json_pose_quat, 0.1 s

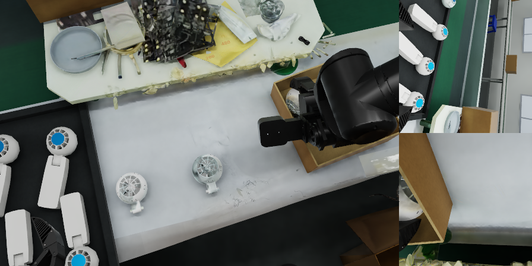R 382 -366 30, 49 -29 -82, 74 -36 57, 60. L 474 224 200, 94 -14 -30, -14 -99 2, 94. Camera 233 21 889, 24 -19 -95, -61 -79 0
{"right": {"position": [0.382, -0.366, 0.030], "rotation": [0.263, 0.813, 0.500, 0.142], "gripper": 0.060}, "left": {"position": [0.474, 0.224, 0.200], "rotation": [0.049, 0.805, -0.053, 0.590], "gripper": 0.094}}

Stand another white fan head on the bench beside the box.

{"right": {"position": [0.383, -0.366, 0.033], "rotation": [0.260, 0.814, 0.499, 0.145], "gripper": 0.048}}
